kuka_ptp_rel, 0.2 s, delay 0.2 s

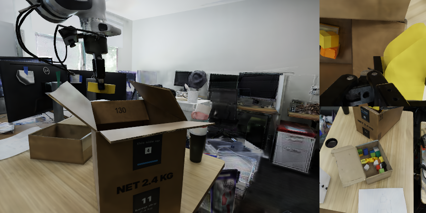R joints -7 -11 1 -127 -4 119 25, 501 -69 320, 4 -8 -100, 48 88 -5, 44. Camera 136 -593 382, 80 57 -20, 59 -81 5

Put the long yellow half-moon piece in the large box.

PTP_REL {A1 -1.51, A2 -0.26, A3 -0.72, A4 0.44, A5 0.11, A6 -1.12, A7 5.95}
GRIP(4.3)
